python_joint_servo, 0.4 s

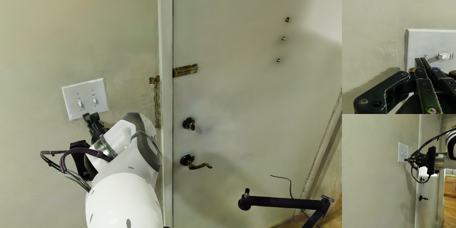R joints 19 -10 -22 -124 144 149 -63, 687 -11 549, 97 26 2, -3 3 100, 0. Camera -130 -3 1146, 75 -26 -60, -33 -94 0
arm.servo_j([0.326, -0.171, -0.390, -2.171, 2.517, 2.599, -1.104])
arm.gripper.move(0.000)

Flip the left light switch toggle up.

arm.servo_j([0.345, -0.164, -0.367, -2.120, 2.540, 2.678, -1.074])
